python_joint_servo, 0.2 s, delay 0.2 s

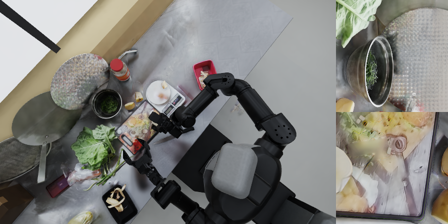R joints -74 -24 101 -104 -124 2 -72, 461 20 28, 49 5 -87, 9 -100 0, 61. L joints 20 7 5 -140 7 40 -7, 483 217 144, 95 -16 -26, -17 -99 0, 92. Camera 341 45 1191, 8 -10 -99, -77 -63 0
right.servo_j([-1.299, -0.419, 1.758, -1.819, -2.166, 0.036, -1.255])
right.gripper.move(0.061)
left.servo_j([0.349, 0.119, 0.081, -2.436, 0.126, 0.701, -0.128])
left.gripper.move(0.092)

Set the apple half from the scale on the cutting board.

right.servo_j([-1.297, -0.418, 1.759, -1.819, -2.166, 0.035, -1.255])
right.gripper.move(0.075)
